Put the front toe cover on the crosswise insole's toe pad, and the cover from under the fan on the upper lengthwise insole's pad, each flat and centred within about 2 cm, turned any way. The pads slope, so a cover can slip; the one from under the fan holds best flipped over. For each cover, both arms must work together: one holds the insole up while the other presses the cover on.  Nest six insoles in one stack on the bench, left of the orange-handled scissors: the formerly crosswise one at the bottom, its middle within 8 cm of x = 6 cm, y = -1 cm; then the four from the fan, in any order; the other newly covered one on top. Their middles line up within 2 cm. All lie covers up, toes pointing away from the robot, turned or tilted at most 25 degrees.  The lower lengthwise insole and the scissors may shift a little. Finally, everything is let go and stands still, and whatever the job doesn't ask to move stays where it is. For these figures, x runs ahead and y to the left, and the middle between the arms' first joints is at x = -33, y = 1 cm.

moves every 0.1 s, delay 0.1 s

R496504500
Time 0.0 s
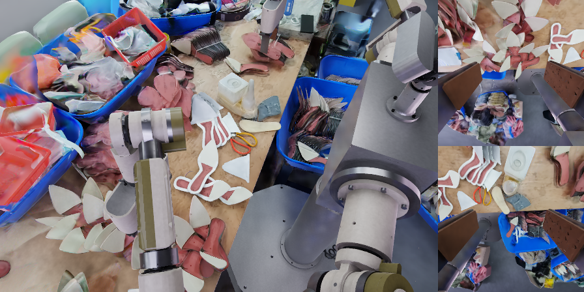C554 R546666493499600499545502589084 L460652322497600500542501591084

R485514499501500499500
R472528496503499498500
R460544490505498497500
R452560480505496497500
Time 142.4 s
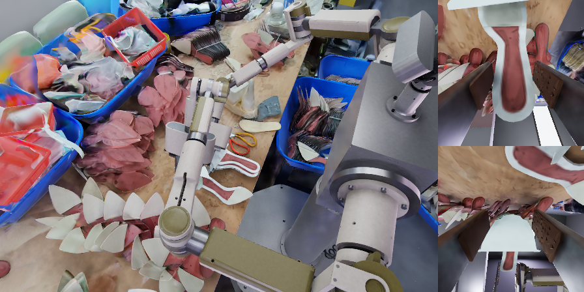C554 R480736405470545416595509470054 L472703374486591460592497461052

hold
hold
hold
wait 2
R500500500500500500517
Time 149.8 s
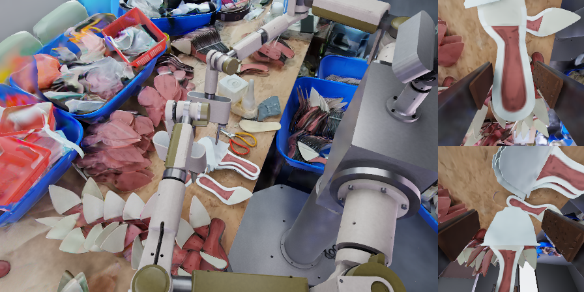C554 R486718422488593464597504478081 L472701375502600500591498459052

R500502501
R500503502
R500502501
R500501500
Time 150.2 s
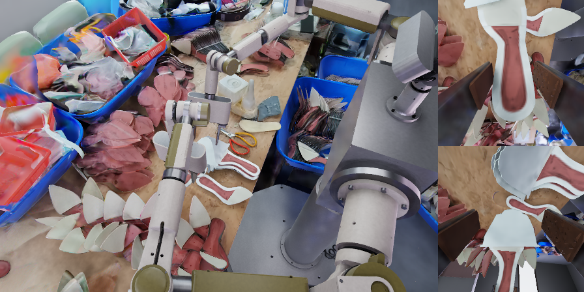C554 R486719423488592463598504478081 L472701375502600500591498459052

R500502500
R500503499
R500503499
R500502499
hold
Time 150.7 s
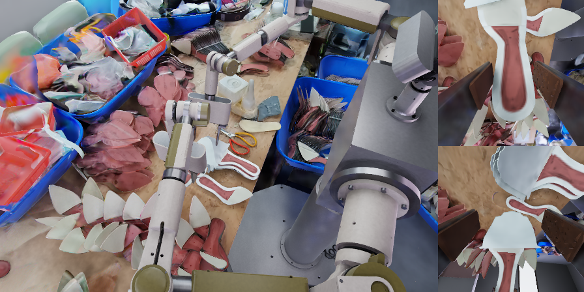C554 R486720423488592463597504478081 L472701375502600500591498459052

R500502500
R500503500
R500503499
R499502499
R499502499
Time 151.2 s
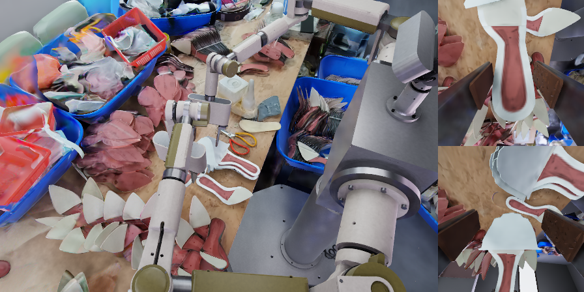C554 R486721422488592463597504478081 L472701375502600500591498459052

R500502499
hold
hold
hold
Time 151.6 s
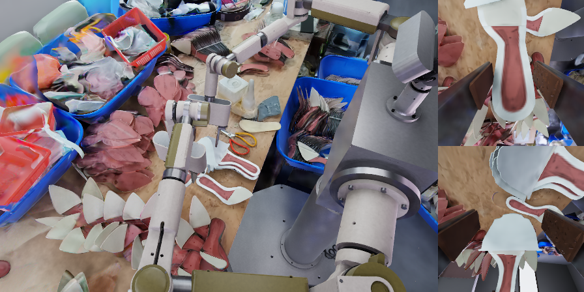C554 R486721422488592463597504478081 L472701375502600500591498459052

hold
R500500500499500500460
R500500500499500500460
R500500501500500500471
R500500500500500500474
